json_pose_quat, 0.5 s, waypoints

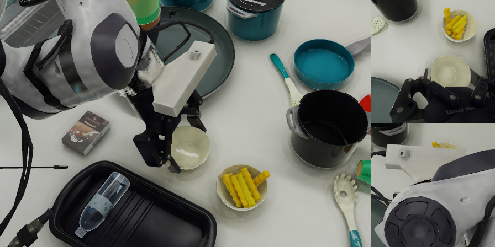R 560 -5 20, 0 -51 -86, -100 1 0, 88. Camera 88 -243 833, 52 27 -81, 46 -89 0
{"arm": {"position": [0.560, -0.005, 0.020], "rotation": [0.186, 0.680, -0.684, 0.185], "gripper": 0.088}}

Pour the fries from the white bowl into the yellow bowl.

{"arm": {"position": [0.558, -0.004, 0.027], "rotation": [0.185, 0.681, -0.684, 0.184]}}
